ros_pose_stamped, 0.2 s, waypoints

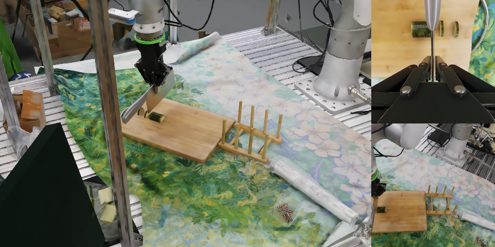R 652 -144 112, -8 -4 -100, 55 -84 0, 5. Camera 1102 989 845, -36 -73 -58, -90 44 0
pose: {position: {x: 0.6515, y: -0.1444, z: 0.1122}, orientation: {x: 0.958, y: 0.284, z: -0.043, w: 0.011}}
gripper: {position: 0.0047}

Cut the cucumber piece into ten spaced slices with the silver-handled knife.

pose: {position: {x: 0.6488, y: -0.1393, z: 0.1042}, orientation: {x: 0.958, y: 0.285, z: -0.042, w: 0.008}}
gripper: {position: 0.0000}
